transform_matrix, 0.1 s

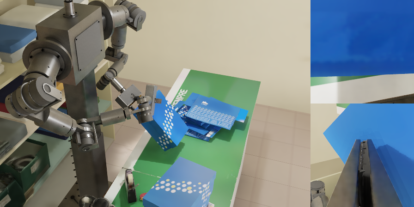R 298 204 323, -8 84 -53, 6 -53 -85, 0. L 215 221 210, 79 -13 -60, -17 -99 0, 80. Camera 910 -1471 1518, -28 78 -56, 94 34 0
right matrix: 0.995 0.061 -0.083 0.298 0.103 -0.529 0.843 0.204 0.008 -0.847 -0.532 0.323; gripper: 0.000
left matrix: 0.587 -0.171 0.791 0.215 -0.105 -0.985 -0.135 0.221 0.803 -0.004 -0.596 0.210; gripper: 0.080

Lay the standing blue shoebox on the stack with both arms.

right matrix: 0.998 0.040 -0.046 0.313 0.060 -0.532 0.845 0.201 0.009 -0.846 -0.533 0.359
left matrix: 0.453 -0.179 0.873 0.248 -0.088 -0.984 -0.157 0.217 0.887 -0.006 -0.461 0.235
